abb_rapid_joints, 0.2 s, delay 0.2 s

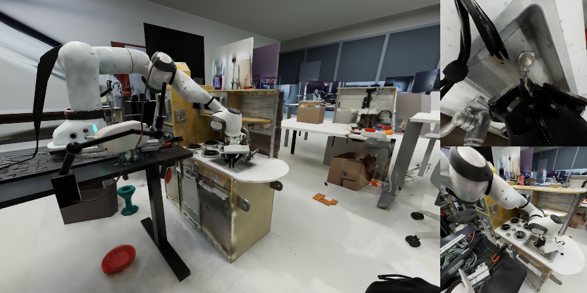R joints 10 85 -43 -76 84 128 -122, 630 -230 -20, 12 17 -98, -83 55 -1, 17. Camera -49 -955 404, 60 74 -29, 78 -63 0
MoveAbsJ [10.4,84.6,-43.1,-76.5,84.2,128.4,-122.2], vmax, fine, tool0;
g_MoveTo 17.0;

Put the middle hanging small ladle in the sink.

MoveAbsJ [8.0,87.4,-42.1,-72.4,83.2,128.9,-120.5], vmax, fine, tool0;
g_MoveTo 0.1;
